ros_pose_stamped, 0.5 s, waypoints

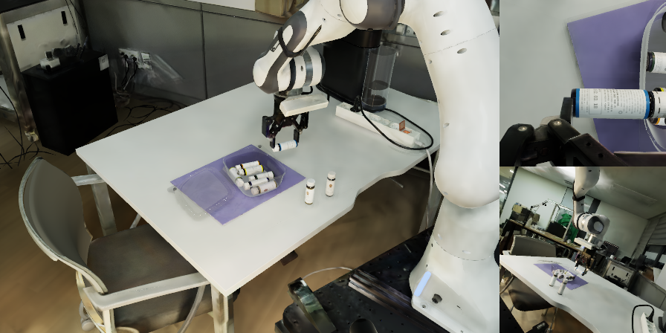R 611 -35 104, -3 2 -100, 13 99 1, 77. Camera -307 679 836, 69 -44 -58, -54 -84 0
pose: {position: {x: 0.6113, y: -0.0350, z: 0.1040}, orientation: {x: -0.066, y: -0.998, z: -0.008, w: 0.016}}
gripper: {position: 0.0773}

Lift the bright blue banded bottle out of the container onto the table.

pose: {position: {x: 0.5951, y: -0.1170, z: 0.0770}, orientation: {x: -0.015, y: -1.000, z: -0.002, w: -0.002}}
gripper: {position: 0.0601}
